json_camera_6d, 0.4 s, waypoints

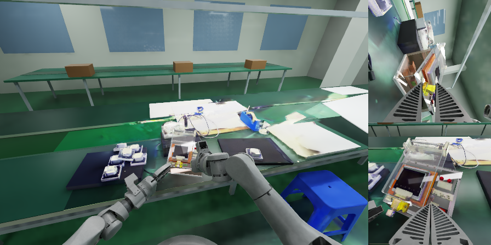R 56 212 798, -17 22 96, 97 -11 20, 0. L -84 236 778, 59 -40 70, 18 -78 -60, 30. Base. Camera 685, 1 -87 -50
{"right": {"position": [0.056, 0.212, 0.798], "rotation": [-0.147, -0.970, 0.193, 0.974, -0.107, 0.201], "gripper": 0.000}, "left": {"position": [-0.084, 0.236, 0.778], "rotation": [-0.784, -0.485, 0.388, 0.185, -0.778, -0.600], "gripper": 0.030}, "base": [0.000, 0.000, 0.000]}

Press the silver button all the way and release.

{"right": {"position": [0.054, 0.213, 0.801], "rotation": [-0.147, -0.971, 0.191, 0.974, -0.108, 0.200], "gripper": 0.000}, "left": {"position": [-0.084, 0.236, 0.778], "rotation": [-0.783, -0.486, 0.388, 0.185, -0.778, -0.600], "gripper": 0.029}, "base": [0.000, 0.000, 0.000]}
